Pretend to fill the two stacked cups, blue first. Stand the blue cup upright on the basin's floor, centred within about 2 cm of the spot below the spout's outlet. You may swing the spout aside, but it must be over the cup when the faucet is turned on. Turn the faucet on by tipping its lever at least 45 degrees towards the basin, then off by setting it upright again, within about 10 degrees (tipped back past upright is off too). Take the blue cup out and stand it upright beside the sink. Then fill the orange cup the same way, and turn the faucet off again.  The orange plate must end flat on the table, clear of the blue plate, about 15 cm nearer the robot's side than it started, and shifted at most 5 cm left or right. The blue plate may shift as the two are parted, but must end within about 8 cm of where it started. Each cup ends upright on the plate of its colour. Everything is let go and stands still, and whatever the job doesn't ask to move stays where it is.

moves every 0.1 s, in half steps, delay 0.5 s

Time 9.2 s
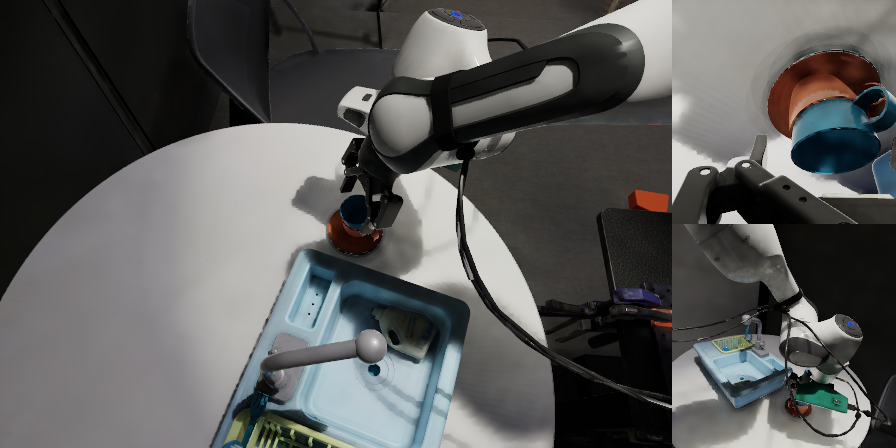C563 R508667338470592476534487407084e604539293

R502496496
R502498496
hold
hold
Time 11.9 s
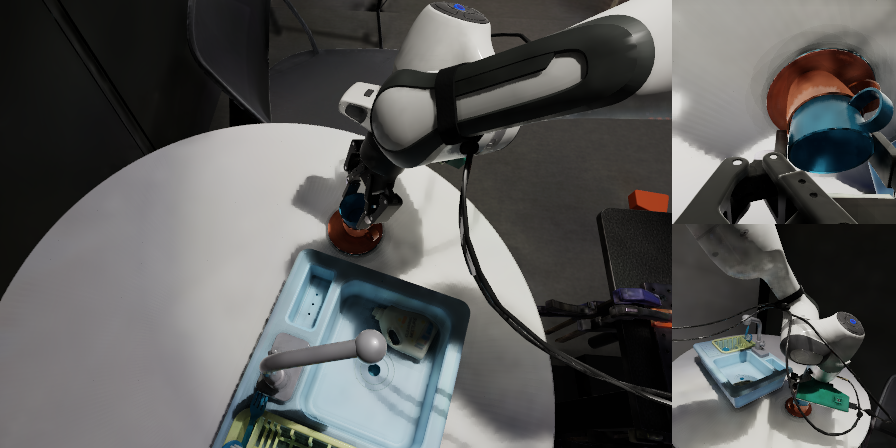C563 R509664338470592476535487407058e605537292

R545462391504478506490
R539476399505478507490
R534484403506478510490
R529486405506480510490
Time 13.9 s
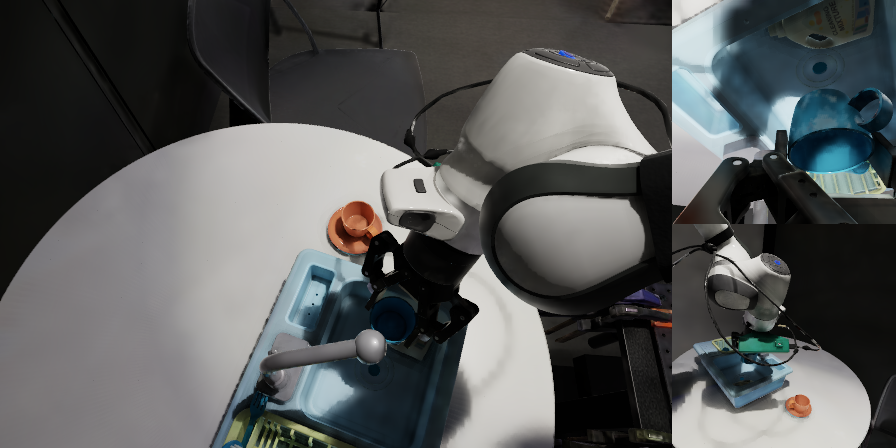C563 R517639283469588463569494428058e627513273

R501498494504500506490
R501498498505500504490
R500498500505502504490
R500498500505502504490
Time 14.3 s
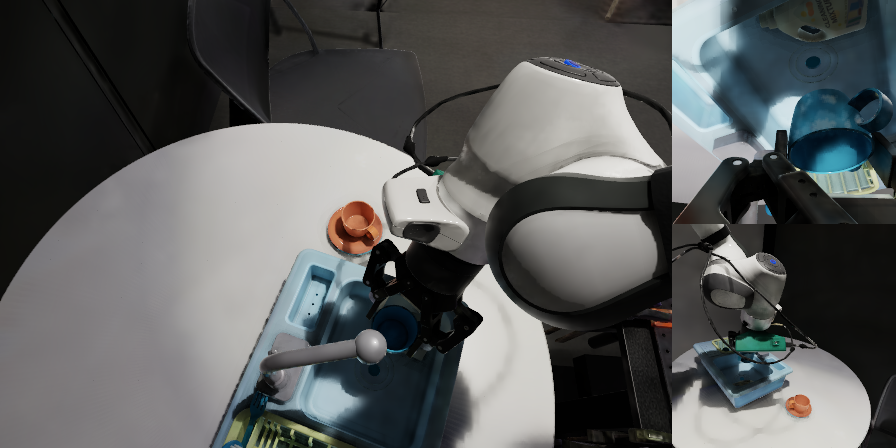C563 R518638280469588463570495429058e628513273

R492512494505498504490
R486528484505494504490
R475552474503492504490
R463576471503492504490
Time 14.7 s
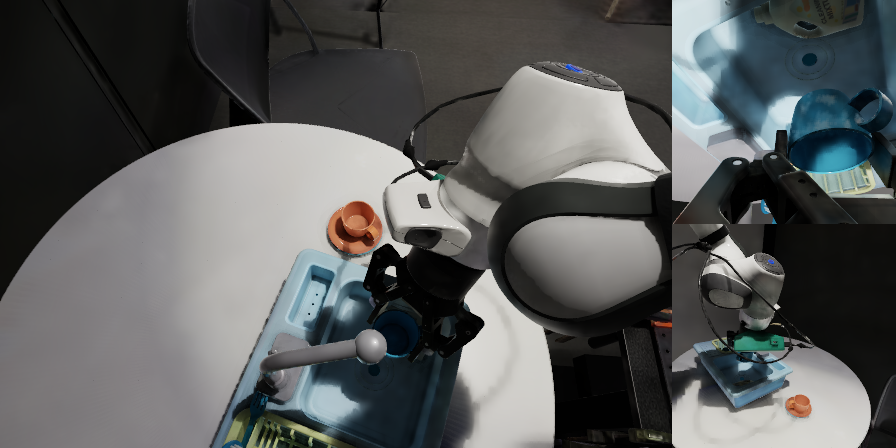C563 R518638279469587463571495430058e628513272

R458584473501492503490
R452588474501494503490
R450580480
R451570482501496503490
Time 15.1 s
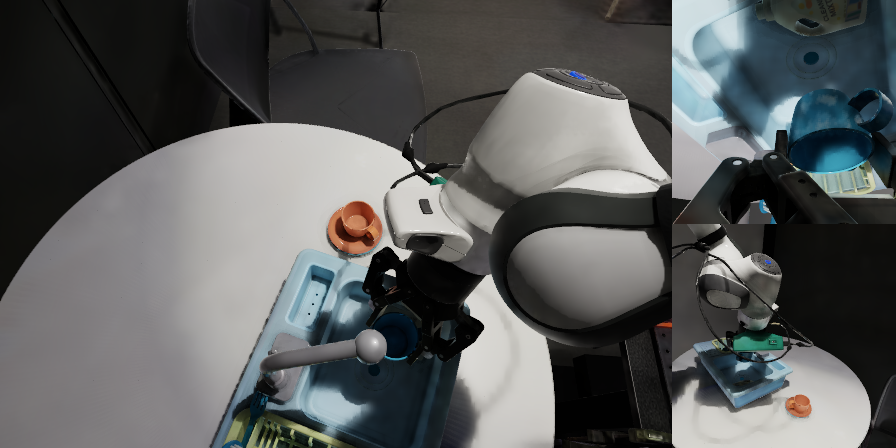C563 R517639278468587463572497431058e627513272

R454560484
R458550486
R466534492
R470530494
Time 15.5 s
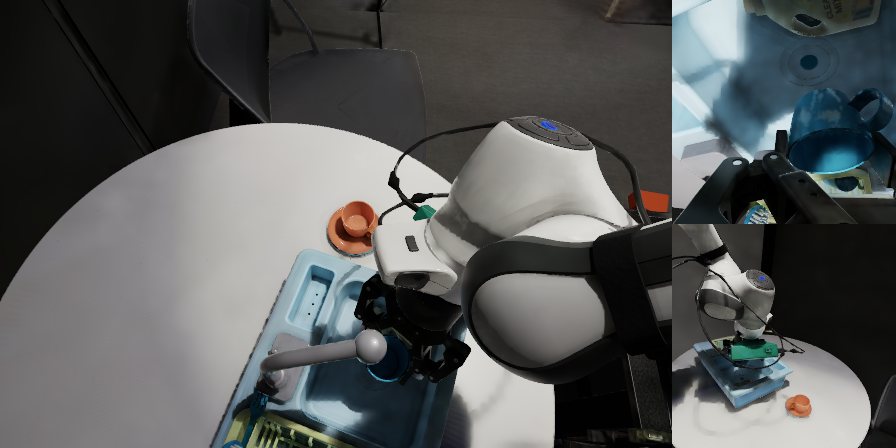C563 R515649273469588463575498434058e621517273

R471526495
R471528495
R472530493
R474532494
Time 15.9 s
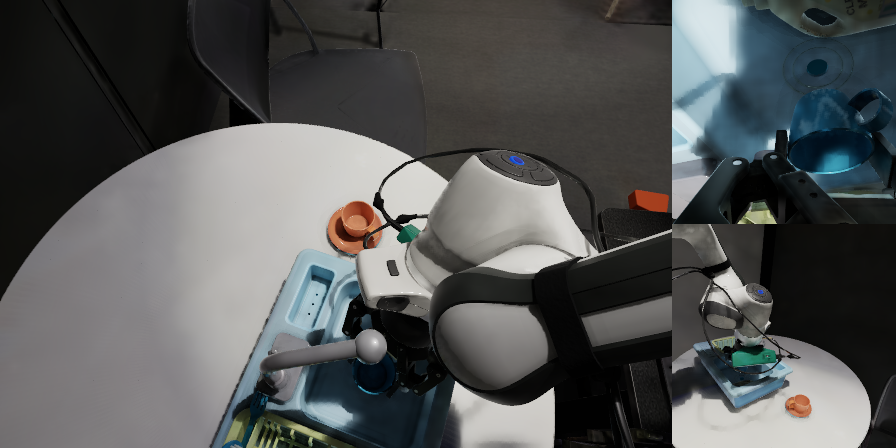C563 R512657270470588463576498435058e615522273

R474532494
R475526497
R477520497
R479516498
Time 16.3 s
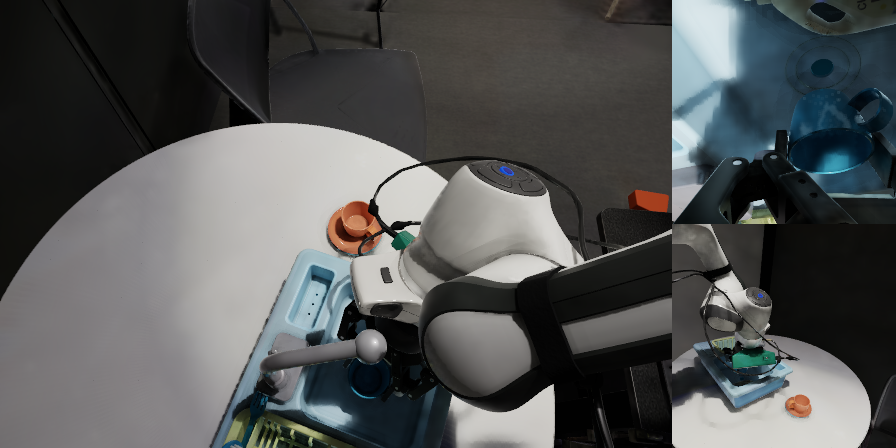C563 R511659269470588463576499435058e613523274

R480512499
R482512500
R484512501
R488510501
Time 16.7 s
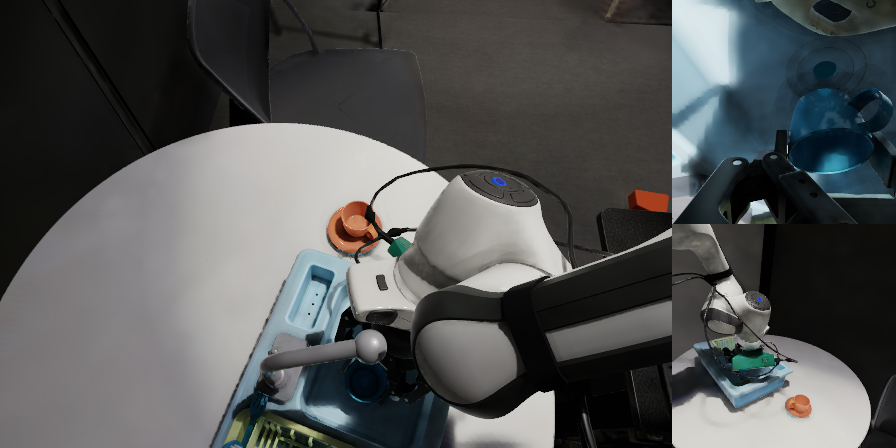C563 R510661268470588463576498435058e611525274

R493506501
hold
hold
R503496499
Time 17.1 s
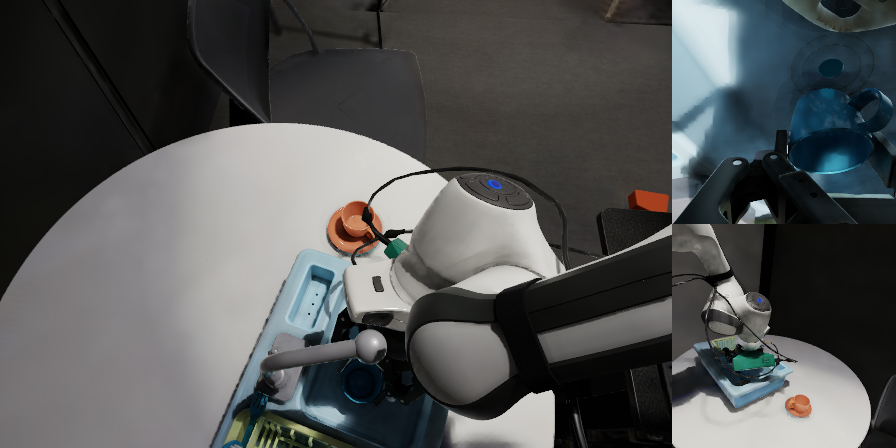C563 R508662268469587463576499435058e610526274

R503498499
R504498500
R504498500
R504498500
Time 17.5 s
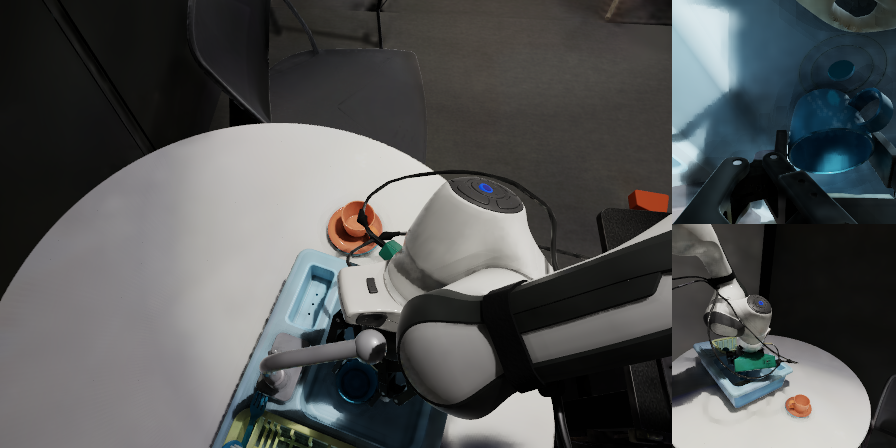C563 R507664268469587463576499435058e608528274

R504498500
R504498500
R504498500
R504498500500500500519
R504498500500500500519
R504498500500500500519
R504498500500500500512
R504498500
R504498500
R503496499
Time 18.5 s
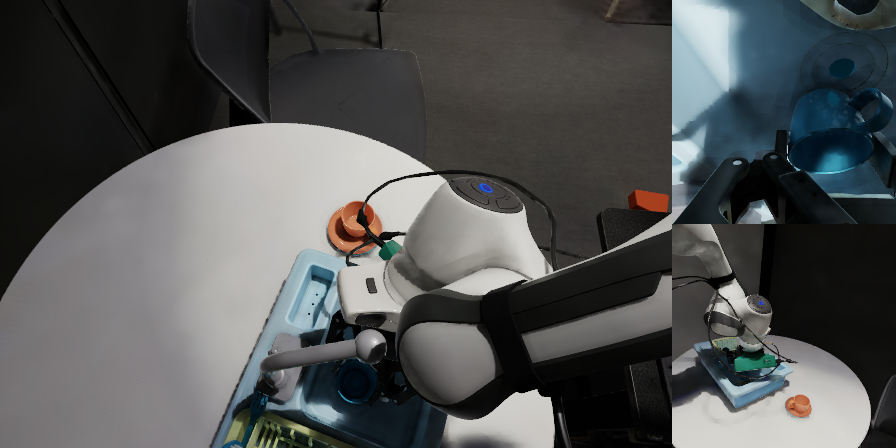C563 R507663268469587463576499435061e608528274

hold
hold
hold
hold
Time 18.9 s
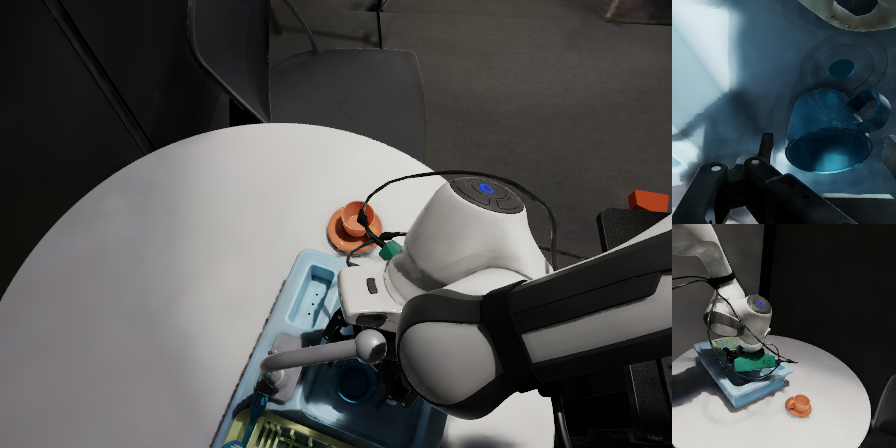C563 R507664268469587463576499435076e608527274

hold
hold
R505486507
R511470514
